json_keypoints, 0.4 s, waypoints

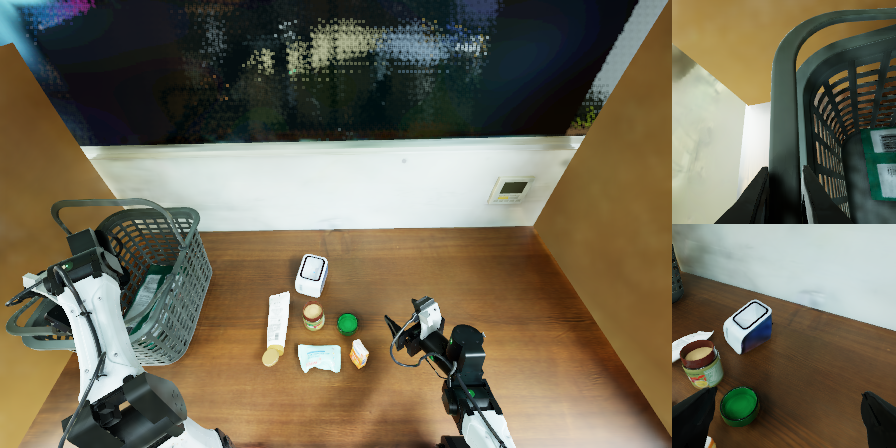R 296 -161 209, 83 51 -22, 52 -85 -1, 79. L 208 554 332, -22 76 -62, 95 1 -32, 20. Camera -48 -7 894, 69 1 -73, 0 -100 -2
{"right": {"points": [196.3, -222.9, 234.9, 270.2, -119.2, 209.3, 322.0, -203.7, 208.4]}, "left": {"points": [234.3, 463.1, 406.3, 227.0, 554.0, 325.8, 189.4, 553.7, 338.7]}}

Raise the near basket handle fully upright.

{"right": {"points": [196.4, -222.6, 235.6, 270.0, -118.6, 208.9, 322.3, -204.4, 208.4]}, "left": {"points": [248.7, 462.9, 416.8, 231.6, 556.1, 341.4, 200.9, 555.5, 355.1]}}
